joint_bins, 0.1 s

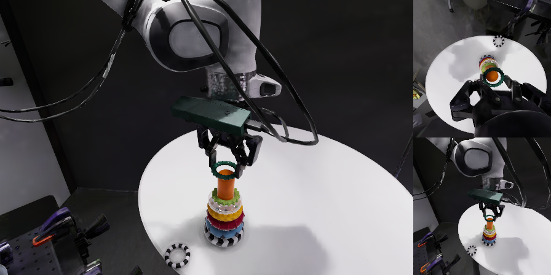R joints -24 4 -1 -126 1 131 -36, 492 -226 210, 0 0 -100, -21 98 0, 65. Camera 193 -486 503, 60 64 -48, 73 -68 0

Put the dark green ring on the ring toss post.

128 130 128 128 128 130 128 71
